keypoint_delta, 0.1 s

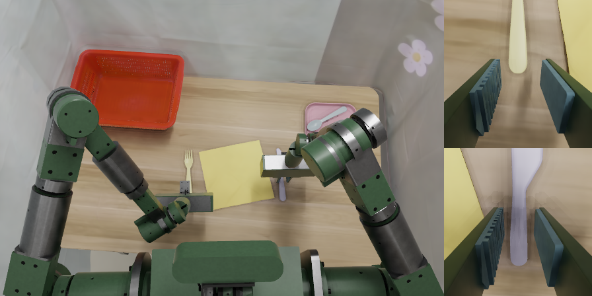R 191 1144 331, 0 100 0, 100 0 2, 25. L -96 1122 265, 0 94 34, 100 -1 2, 33. Camera 1176, 0 94 35, 100 0 0

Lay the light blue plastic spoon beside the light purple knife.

R500488500504500502495500502 L500500500496500500505500500
